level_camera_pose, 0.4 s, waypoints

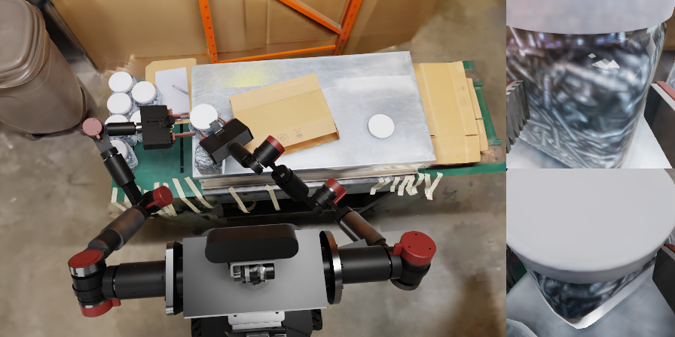R -140 1033 460, -48 59 65, 80 0 60, 67. L -218 1069 484, 95 25 17, 18 0 -98, 56. Camera 1303, 0 96 30, 100 0 0
R465758365452559565580500560067 L446767371595525517518500402056

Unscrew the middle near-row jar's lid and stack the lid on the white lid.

R468758368433559545556500583050 L446767371595525517518500402054
